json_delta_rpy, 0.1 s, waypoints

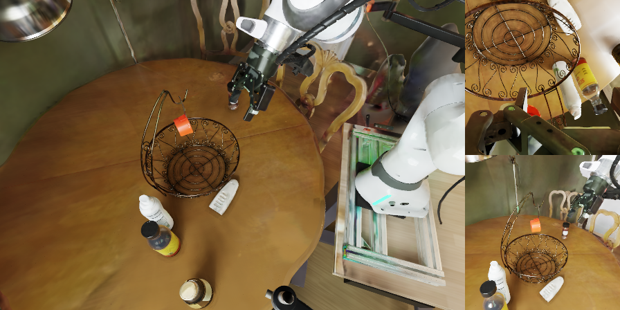R 474 60 294, 28 47 -84, -63 75 20, 88. Camera 363 465 732, 16 -52 -84, -95 -30 0

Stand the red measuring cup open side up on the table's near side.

{"arm": {"position": {"x": 48.7, "y": -3.1, "z": 23.7}, "rotation": {"roll": 2.6, "pitch": -16.5, "yaw": 2.8}}}
